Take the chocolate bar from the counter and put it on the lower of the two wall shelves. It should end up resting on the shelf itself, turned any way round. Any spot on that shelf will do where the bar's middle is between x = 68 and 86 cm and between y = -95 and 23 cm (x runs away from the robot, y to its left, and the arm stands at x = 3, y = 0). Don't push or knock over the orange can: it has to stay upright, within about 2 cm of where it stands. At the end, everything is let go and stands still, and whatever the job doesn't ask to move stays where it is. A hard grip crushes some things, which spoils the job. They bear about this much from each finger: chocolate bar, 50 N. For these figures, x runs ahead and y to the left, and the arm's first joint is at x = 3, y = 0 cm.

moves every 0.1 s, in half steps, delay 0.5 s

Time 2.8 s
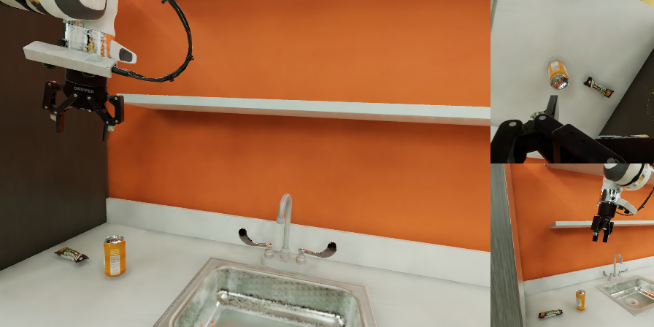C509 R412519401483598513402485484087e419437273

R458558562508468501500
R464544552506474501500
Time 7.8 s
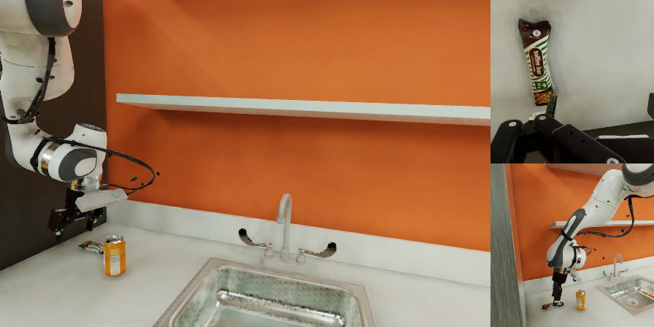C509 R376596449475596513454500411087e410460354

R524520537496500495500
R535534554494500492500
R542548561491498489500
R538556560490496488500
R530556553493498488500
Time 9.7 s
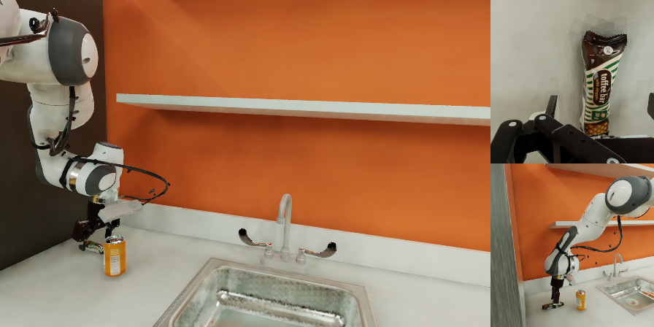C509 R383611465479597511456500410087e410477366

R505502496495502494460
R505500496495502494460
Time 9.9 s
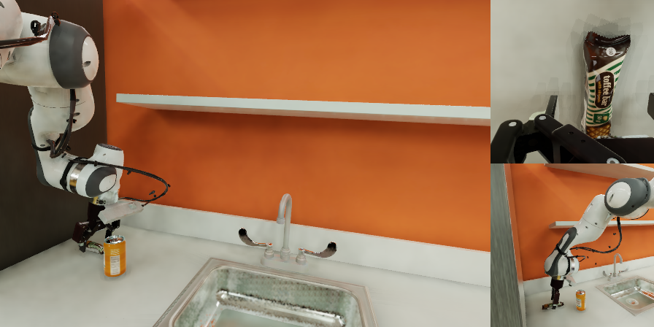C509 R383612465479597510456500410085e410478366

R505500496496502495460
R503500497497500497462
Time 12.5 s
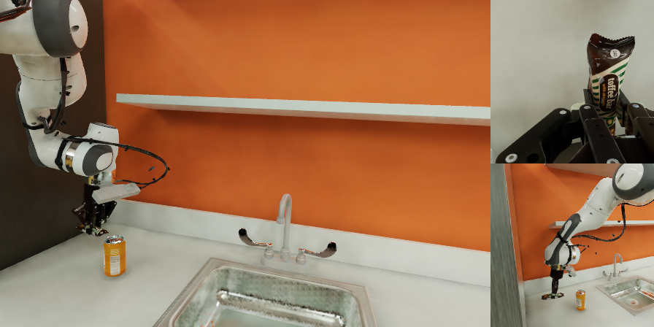C509 R383595462482598512449501414025e409466358

R515370429503524503490
R519356428505528503490
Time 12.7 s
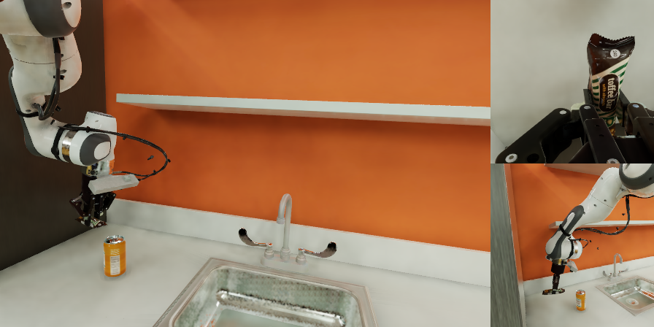C509 R383589460482597513447502415025e409461354

R524342427507532505490
R527334425507532505490
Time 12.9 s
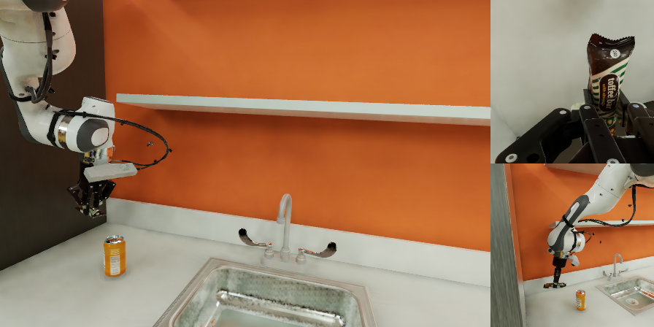C509 R385576457482597516440502420025e410453346

R520378435505524503490
R521380437505524503490
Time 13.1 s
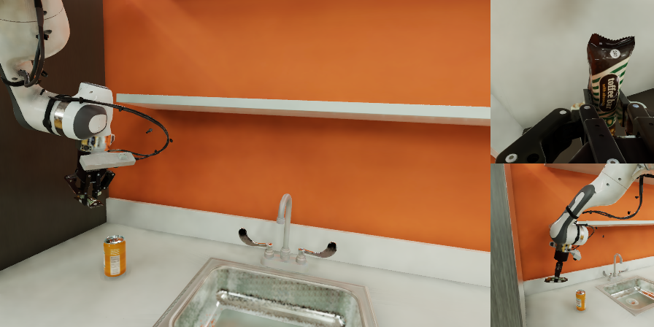C509 R386568454482597518436502423025e411448340

R524380437505526503490
R528366439505530503490
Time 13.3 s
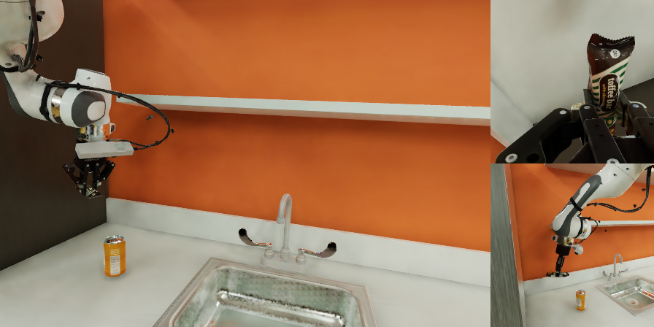C509 R387559451483596520430503428025e412444333

R534350440507534505490
R539342440508534504490
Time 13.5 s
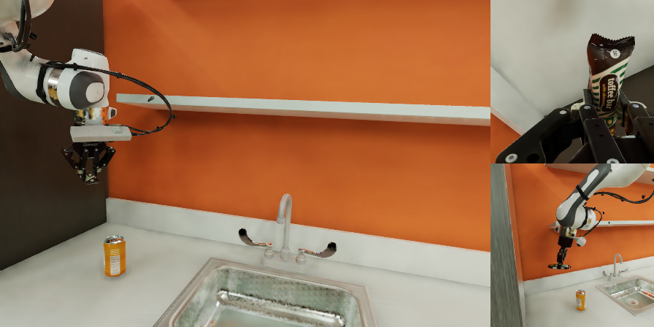C509 R389547449484596523425503434025e414440325

R543342442508534504490
R550344450508534504490
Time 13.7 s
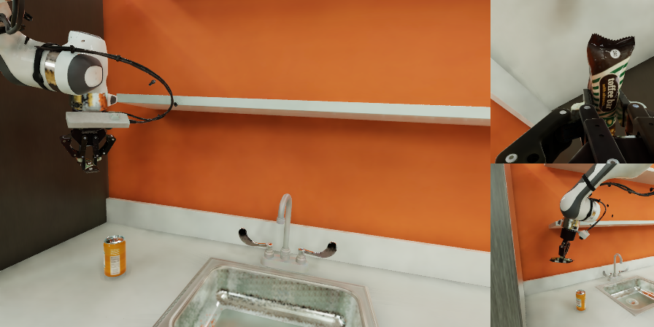C509 R391541446484596525422503438025e415438320

R551346459508534504490
R556348473508534504490
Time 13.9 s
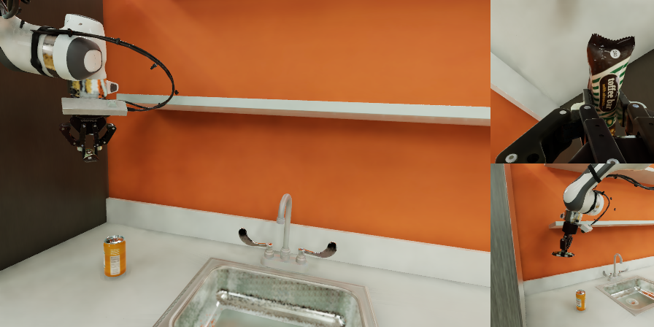C509 R393530444486595528416504445025e417436312

R557350485508534504490
R563356506508532504490
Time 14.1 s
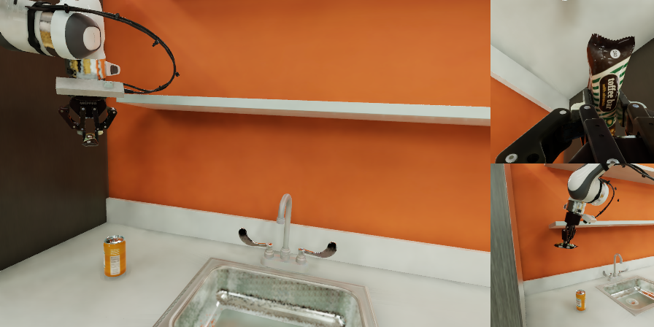C509 R396519441488594531412504453025e419435305

R567362523505530503490
R562390542504526502490
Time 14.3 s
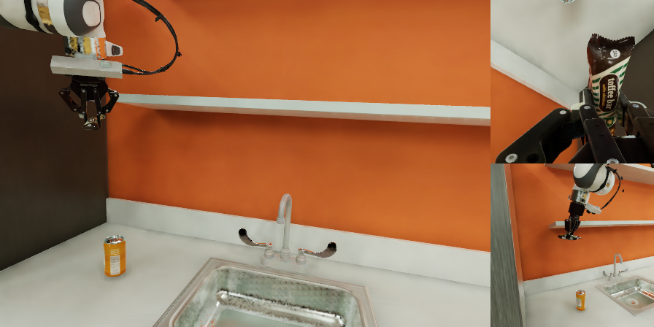C509 R400508438489594533408503461025e420434298

R556414557504522502490
R552436571503520500490
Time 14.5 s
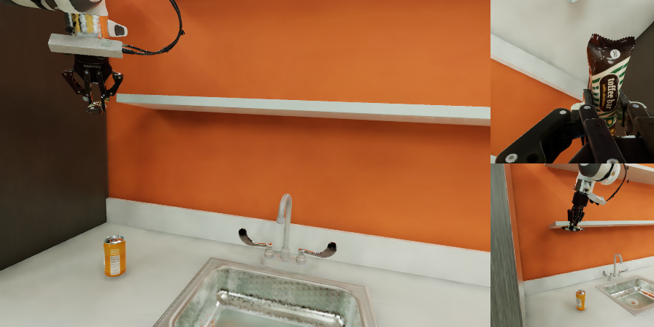C509 R405497436491593536405503470025e421434293

R532460559500514500490
R530472566500512500490
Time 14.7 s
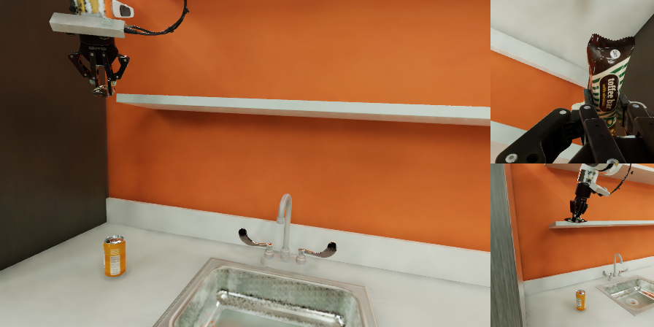C509 R410487437494592539402502478025e421434291

R530478576501512502490
R536478586501512502490
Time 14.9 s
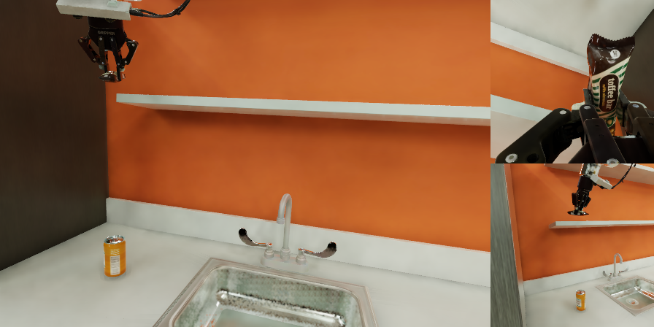C509 R415478439496591541401502485025e421434292

R527482568501510502490
R524490575501508502490
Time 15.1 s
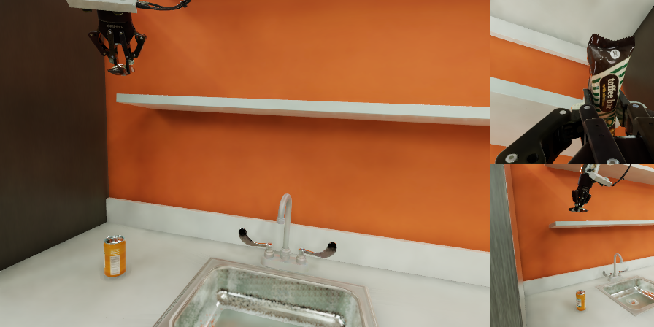C509 R419474443497591542400502490025e421434296

R521494581501508502490
R523498589503510503490
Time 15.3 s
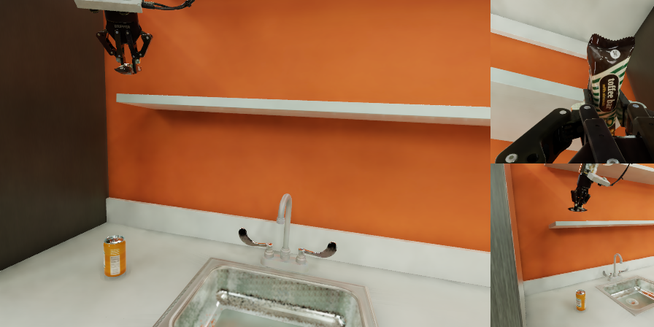C509 R422473447498591542400501493025e421434301

R516496572503508503490
R514500571
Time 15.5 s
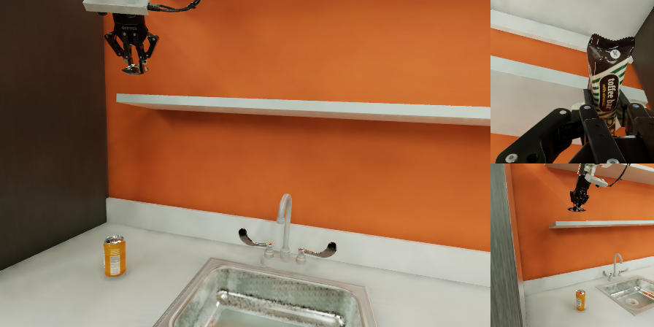C509 R425472453500590543400501497025e420435306

R511500568
R509500565
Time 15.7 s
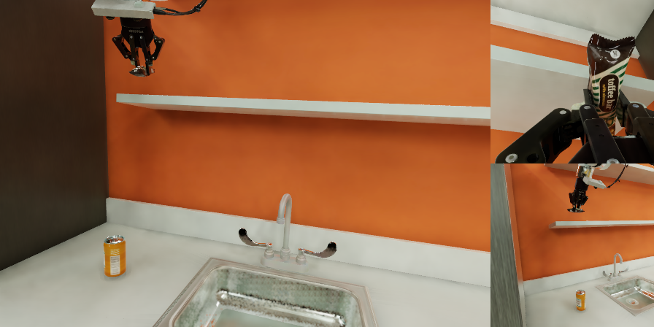C509 R427473458501590543400501499025e421436311

R505498557
R500498548
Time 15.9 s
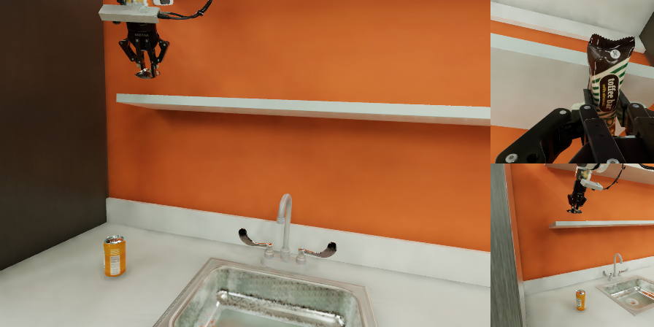C509 R430474463502590543400501502025e421437316

R497496541
R495494535501496504490
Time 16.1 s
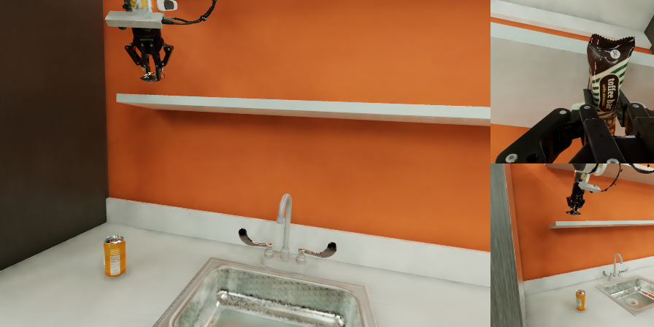C509 R432475468503590543400501504025e421438321

R494492528501494504490
R493492523501494504490
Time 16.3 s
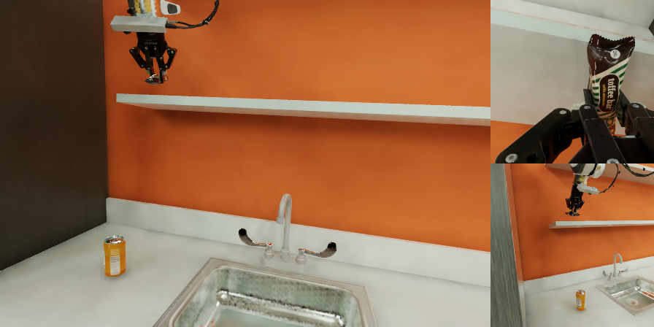C509 R433476472504590543400502505025e421440325

R492492522501494504490
R493494521501494504490
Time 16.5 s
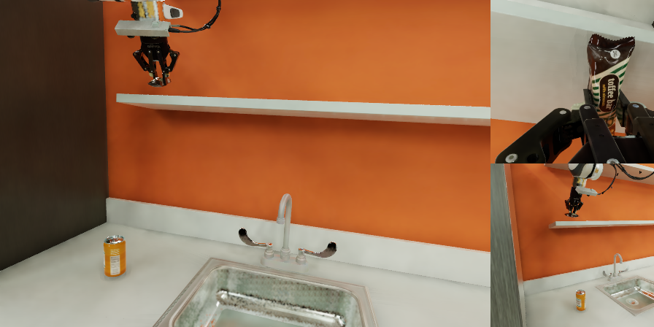C509 R434477475504590543400502505025e421441328

R493494521501494504490
R493492516501494504490
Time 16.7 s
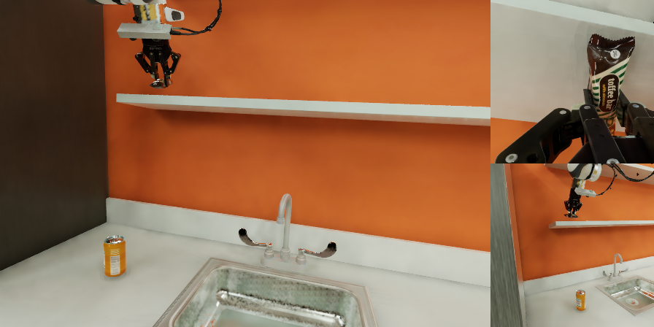C509 R435478477504590543400502506025e421443331

R490488510501494504490
R489486506501494504490
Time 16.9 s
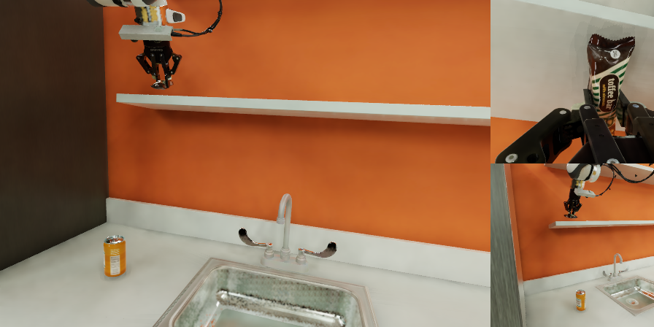C509 R435479478504590543400502506025e421443332

R488484504501494504490
R488484502501494504490
